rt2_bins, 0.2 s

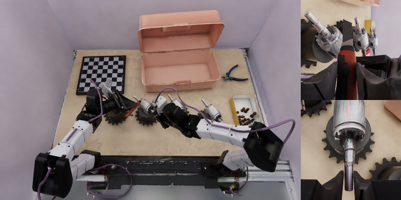R 225 -1 97, 54 57 -62, 74 -67 3, 16. L 263 126 162, 56 -73 -39, -1 -48 88, 31. Camera -145 12 977, 47 3 -88, 2 -100 -3

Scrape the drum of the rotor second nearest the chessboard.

0 128 128 128 128 128 128 255 128 128 127 128 128 128 255
